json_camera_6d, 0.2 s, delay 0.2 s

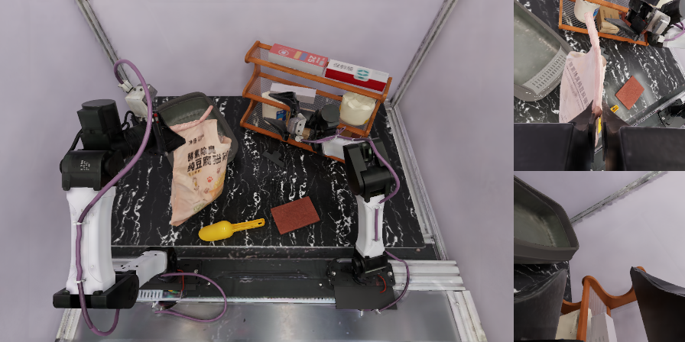R 43 -210 936, -98 -17 -7, 18 -80 -58, 75. L -194 -81 701, 55 -41 73, 83 18 -52, 5. Camera 948, -2 -51 -86
{"right": {"position": [0.043, -0.210, 0.936], "rotation": [-0.041, 0.583, -0.812, 0.175, -0.796, -0.580], "gripper": 0.075}, "left": {"position": [-0.194, -0.081, 0.701], "rotation": [-0.080, -0.895, -0.440, 0.831, 0.183, -0.525], "gripper": 0.005}}

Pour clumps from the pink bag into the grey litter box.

{"right": {"position": [0.027, -0.209, 0.930], "rotation": [0.008, 0.657, -0.753, 0.173, -0.743, -0.646], "gripper": 0.075}, "left": {"position": [-0.196, -0.098, 0.657], "rotation": [-0.126, -0.845, -0.520, 0.832, 0.195, -0.520], "gripper": 0.000}}
